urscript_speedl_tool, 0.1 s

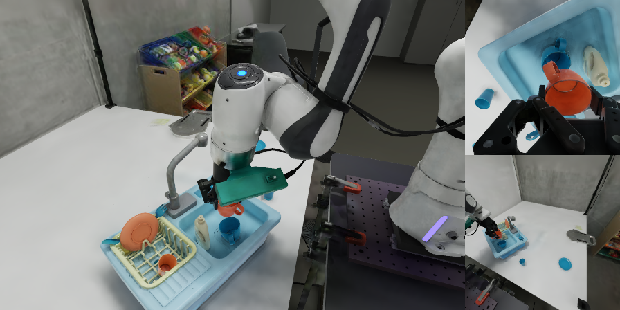R -13 465 476, -7 98 20, -93 0 -36, 59. Camera 640, 0 57 82, 100 0 0

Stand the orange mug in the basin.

speedl(in_tool([-0.098, -0.024, 0.076, 0.08, 0.01, 0.39]), a=5)
rq_move(200)
